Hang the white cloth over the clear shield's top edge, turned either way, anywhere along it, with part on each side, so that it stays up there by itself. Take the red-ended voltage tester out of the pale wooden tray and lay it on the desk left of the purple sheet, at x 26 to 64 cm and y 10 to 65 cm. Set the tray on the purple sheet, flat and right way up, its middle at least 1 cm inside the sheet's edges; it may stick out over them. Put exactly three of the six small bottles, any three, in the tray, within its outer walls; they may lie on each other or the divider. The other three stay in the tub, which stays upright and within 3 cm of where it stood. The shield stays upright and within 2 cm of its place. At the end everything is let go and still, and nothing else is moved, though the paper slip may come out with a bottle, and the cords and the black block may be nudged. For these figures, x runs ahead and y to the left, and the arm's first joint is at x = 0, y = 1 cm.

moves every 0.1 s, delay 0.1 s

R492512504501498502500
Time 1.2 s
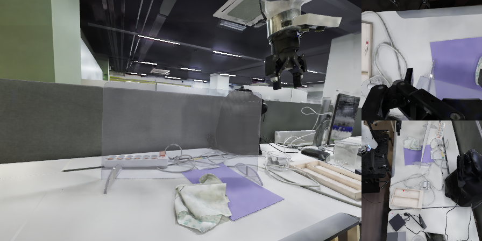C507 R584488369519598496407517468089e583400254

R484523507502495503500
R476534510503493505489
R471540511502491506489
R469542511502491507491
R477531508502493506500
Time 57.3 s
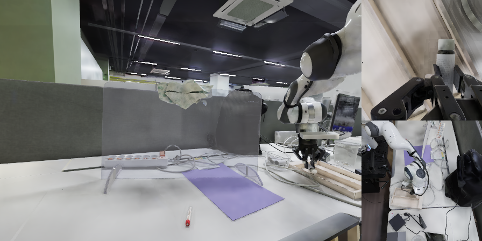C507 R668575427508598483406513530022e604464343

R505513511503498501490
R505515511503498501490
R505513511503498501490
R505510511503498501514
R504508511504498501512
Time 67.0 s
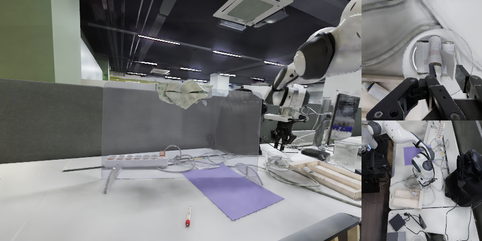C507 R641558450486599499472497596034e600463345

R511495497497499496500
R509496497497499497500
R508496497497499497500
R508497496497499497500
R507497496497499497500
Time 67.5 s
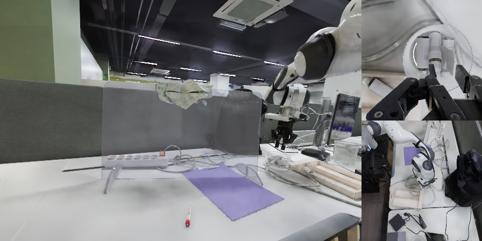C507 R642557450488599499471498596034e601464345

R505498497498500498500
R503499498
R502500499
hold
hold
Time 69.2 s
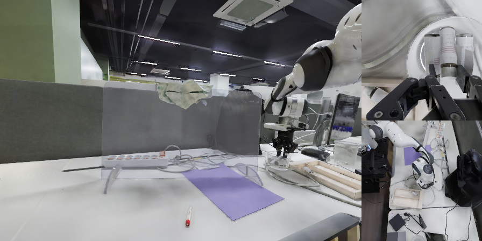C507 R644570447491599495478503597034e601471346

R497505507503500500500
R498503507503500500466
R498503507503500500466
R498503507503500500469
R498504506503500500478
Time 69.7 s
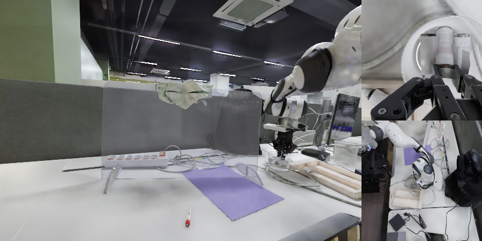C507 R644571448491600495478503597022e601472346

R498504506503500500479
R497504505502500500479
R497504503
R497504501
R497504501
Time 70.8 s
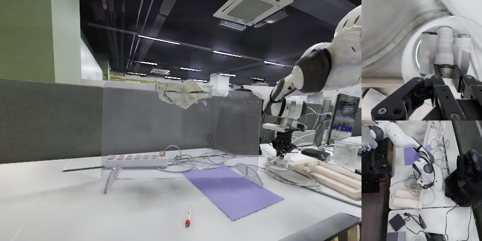C507 R644570450493600498478500597022e601471346

R500431495
R499432491498501502490
R500439487496501502490
R501457483495501501490
R501472482495501501490
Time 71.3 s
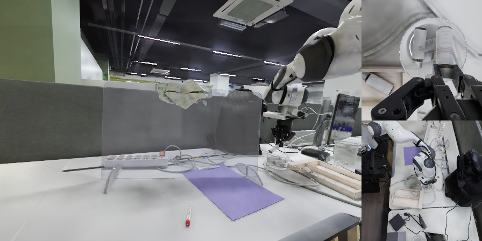C507 R644553454492600502478496597022e600465345

R502483482495501501490
R502486482495500501490
R502486483495500500490
R502484485495500500490
R502484486496500500490
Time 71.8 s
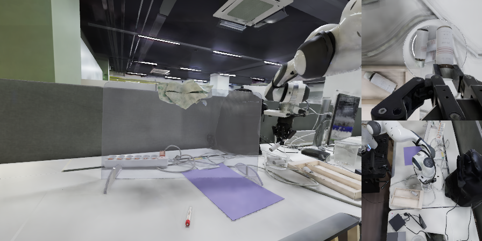C507 R644551453491600501478497598022e600462344

R502487490497500500490
R501493493
R501499496
R500503499
R500504501
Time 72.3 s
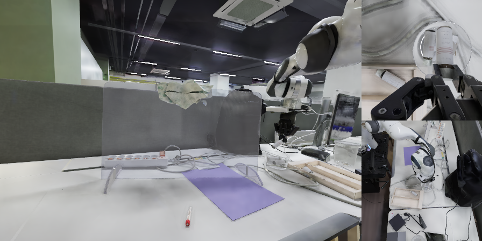C507 R644547449491600498478500598022e600459343

R500503502
R500502503
R501501503
R501501503
R502501503
R502501503
R502501503
R507501495499493500490
R513501486497486500490
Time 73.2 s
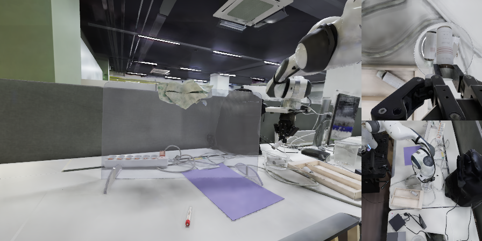C507 R644547449491600497478501597022e600459343

R518501477496479501490
R520501471494475502490
R520500467493473504490
R518500466493472504490
R517501466493472505490
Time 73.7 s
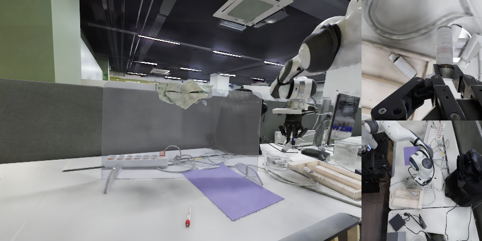C507 R651548441494599489454507589022e602459343

R515502466493472505490
R514504465493472505490
R512506465493472505490
R511507465493472506490
R510508465493473506490
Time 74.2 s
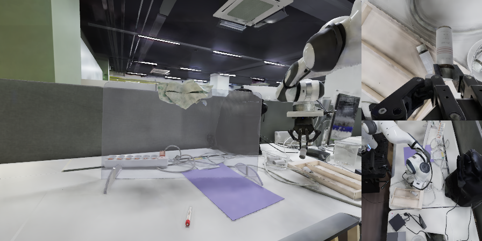C507 R660552430498598478427514567022e605458342

R511510465494473506490
R512512465494472506490
R513514467495472506490
R513515468495472505490
R512516470495472505490
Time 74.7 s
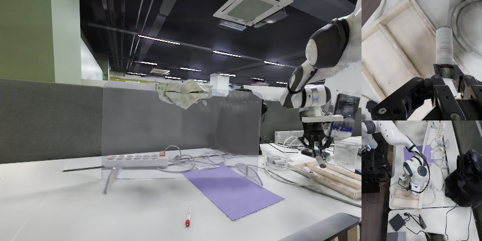C507 R668557417504595468409516538022e606456341

R511516472496472505490
R508519477497478505490
R506519481499483505490
R502514487500489504490
R500514493501493504490
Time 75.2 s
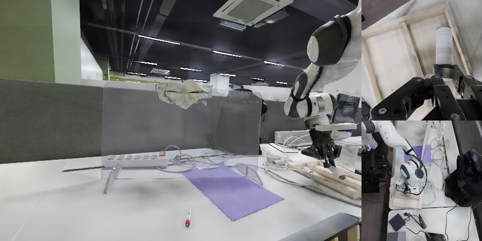C507 R673566408511592463402516511022e606455340

R499512498502496503490
R499513501502497503490
R500513502502497502490
R501514503502497502490
R501513503502497502490
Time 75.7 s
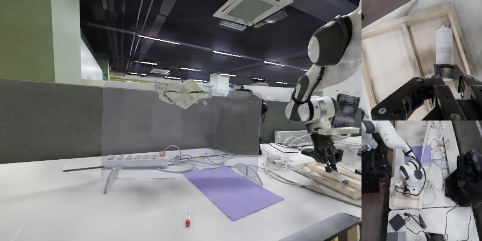C507 R673569406510592463401515509022e606455340

R501513503502497502490
R502513504502498502490
R502513505502498502490
R502511505502498502514
R502508506503498502513
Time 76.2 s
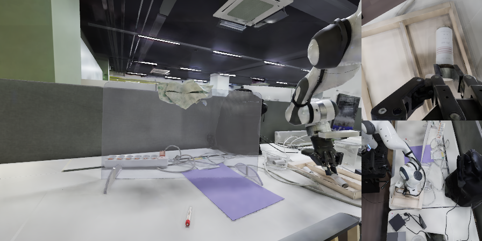C507 R673572405510592462401514508022e607457341

R502506507503498502513
R502505507503498502506
R501505506502498502500
R501505506502498502500
R501504505
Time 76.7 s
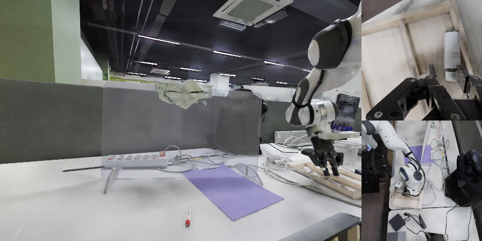C507 R674573405510592463401514508035e607457341

R502503504
R502502503
R501501502
hold
hold
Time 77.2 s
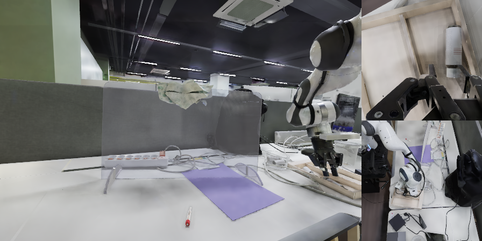C507 R674574407509593465401512507035e608458340

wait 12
R499486499
R499473499
R496463502500502500500
R493456504500504500500
R488461509502511499500
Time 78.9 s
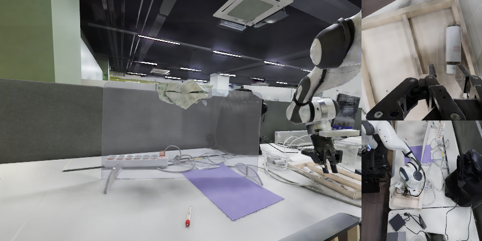C507 R674570408510593465401513507035e608457340

R484469512503518498500
R480480517505524498500
R477487520506526499500
R476490523506527500495
R476491525506528500495
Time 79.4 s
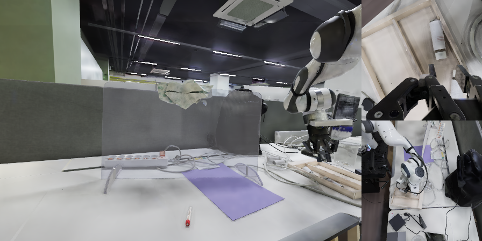C507 R671560413507594468404515525035e607453339

R476493527506528499495
R476496529506528499500
R476498530506527499500
R476499531506527499500
R476500532506527499500
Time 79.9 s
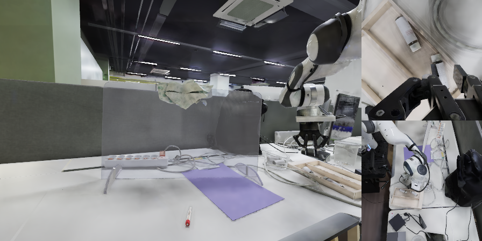C507 R662556423499597475420514558029e605455340

R476500532506528499500
R476501533506528499500
R477502533506527499500
R484502525504520500500
R486503523504518499500
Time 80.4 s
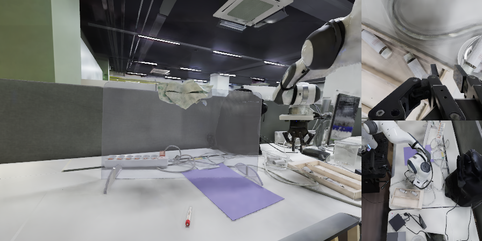C507 R653556434495598483442511581029e603458342

R488503522504517499500
R488503521504517500500
R490503519504514500500
R491503517504512500500
R493503516504511499500
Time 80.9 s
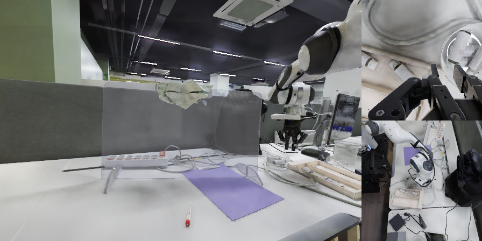C507 R648556440493599487457509590029e602461343

R494503515504510499500
R494503516504510499500
R494503515504510500500
R494503516504509500500
R497503513503508500500
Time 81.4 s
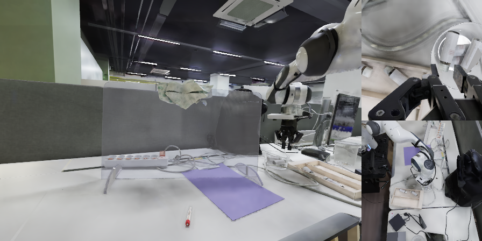C507 R646556443493599489465508593029e601462344

R498503511503506500500
R499503509503504500500
R499503508503503500500
R500503507503503500500
R499503507502503500500
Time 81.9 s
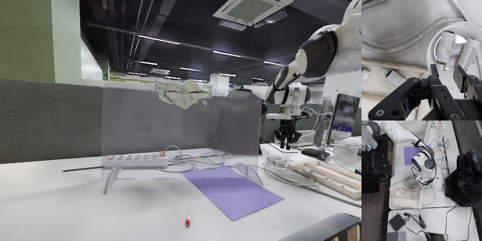C507 R645556445493599490468507595029e601463344

R500503505502503500500
R500502504
R500501502
hold
hold
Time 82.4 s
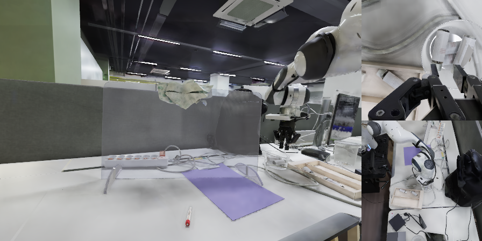C507 R645557446493599492471505595029e601464345

hold
R497511499498505500500
R495522499497511500500
R493532499496513500500
R493537499496513499500
R495535499497509499500
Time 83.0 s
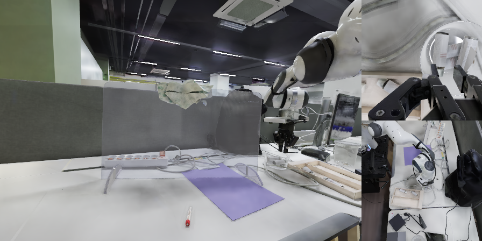C507 R644562446492599491481507598029e601467345

R497531499498505499500
R499525500
R500521501
R500516501
R500513501
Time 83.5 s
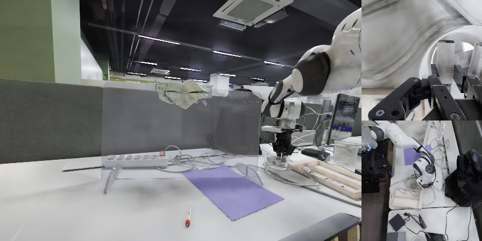C507 R642574445493599489487510599029e601474346

R500507501
R500503502
R501502501500500501472
R501502501500500501472
R501501500500500501475
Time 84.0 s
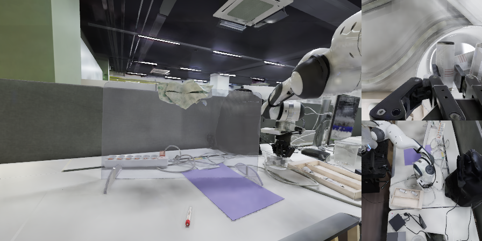C507 R642576445493599489487510599024e601476346

R501501500500500501478
R501501499500500501478
R500501499500500501478
R500501498
R499501498
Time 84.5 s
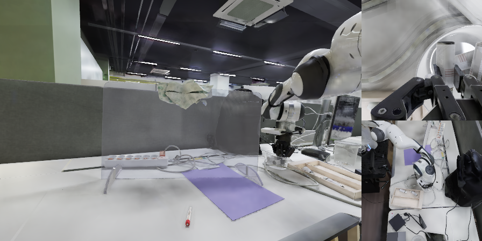C507 R643576445493599490487509599022e601476346

R499501499
R499501499
R499489499
R498477500
R499461500502500501490
R499446500504500501490
R499439497506500502490
R498440494508500502490
R496457491506499502490
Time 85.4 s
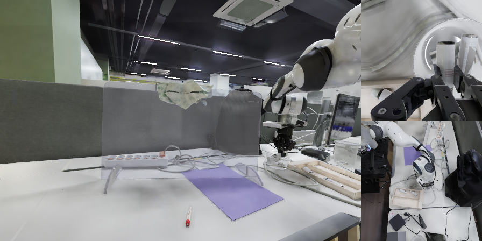C507 R645565448493600495488505599022e601470345

R492474488503499502490
R489487488
R489494491
R491495493
R492493495
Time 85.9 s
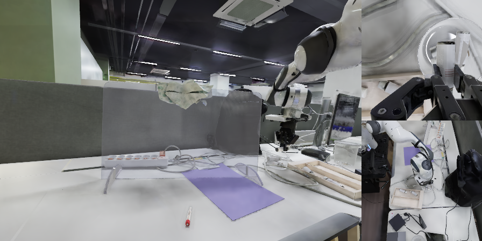C507 R645558447492600498489501599023e600460344

R493493493
R496497489
R498504487
R501510487
R501511491
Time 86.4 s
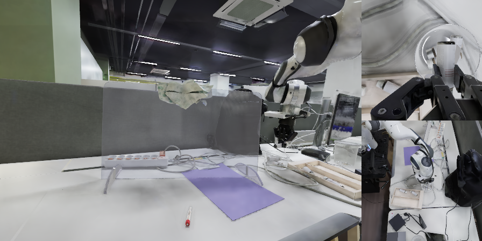C507 R643554447492600500487499599023e598455343

R501509496
R501504500
R501500503
R501499504
R501499504
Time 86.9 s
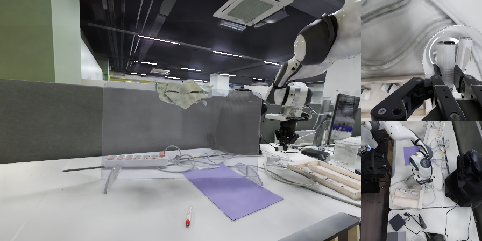C507 R643556445491600498488501599023e598455343

R501499503
R501499503
R501500503
R501500502
hold
R501502500
R501503500
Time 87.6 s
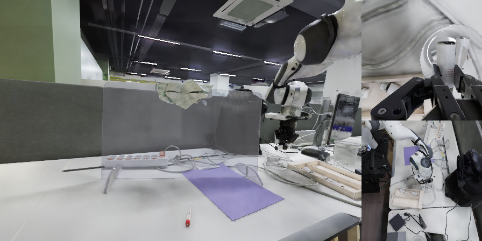C507 R643556446491600499487500599023e598455343

R501503500
R501502500
hold
hold
hold
hold
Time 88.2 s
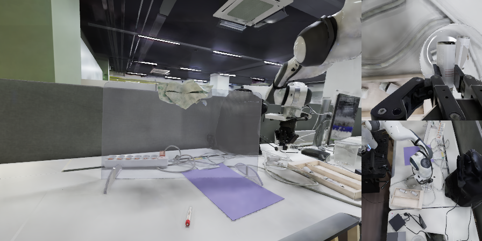C507 R643556446491600499487500599023e598455343

hold
R499500499
R499500499
hold
R507500493500493499490
R515500486499486499490
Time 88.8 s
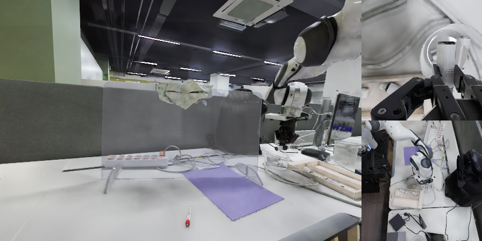C507 R643556446491600498487500599022e599456343

R523500479499480498490
R528500473498476497490
R529500470498474496490
R528498468498472496490
R527497468499472496490
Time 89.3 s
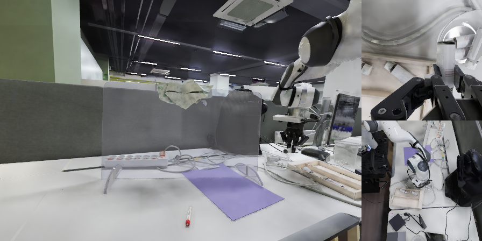C507 R652558440493600496465502594022e601455342

R527496468499472496490
R529497465500472495490
R531498463500472495490
R521498470500479496490
R521499469500480497490
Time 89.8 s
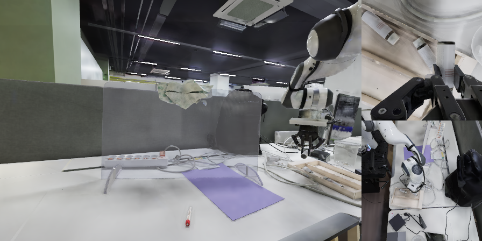C507 R665559430498600493438505578022e605452339

R523499468500479497490
R521499471500480496490
R524500468500480496490
R526501467500478496490
R523500470500480497490
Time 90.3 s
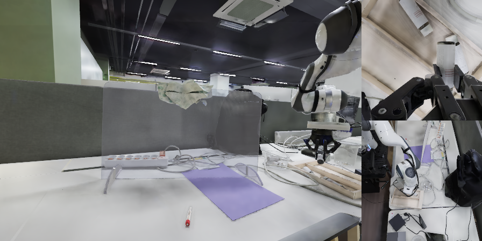C507 R675561421502600492423507563022e608449337

R525501468500479497490
R527501467500478496490
R523500470500480496490
R524501469500478496490
R524502469500477496490
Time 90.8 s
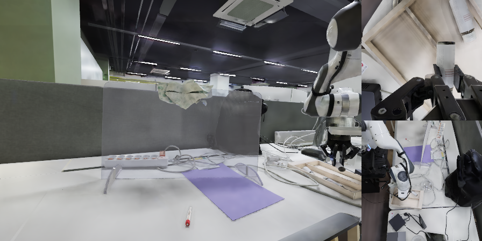C507 R686564411505599491411509545022e613447334

R519501474501480496490
R515505478501484497490
R510508482501487497490
R506507486500490497490
R504510491500492497490
